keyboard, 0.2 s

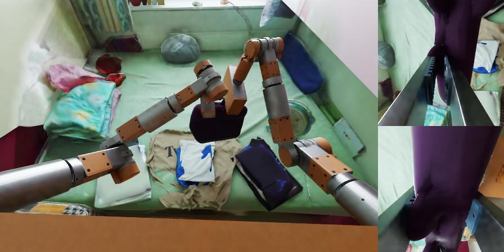R 147 552 514, -10 99 14, 1 14 -99, 33. L 79 521 516, 16 87 46, 4 46 -89, 9. Base. Camera 1022, 0 79 61, 100 1 0

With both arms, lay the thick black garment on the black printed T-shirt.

R> d11 r1 w2 l1 x33 L> d11 w2 l1 x9
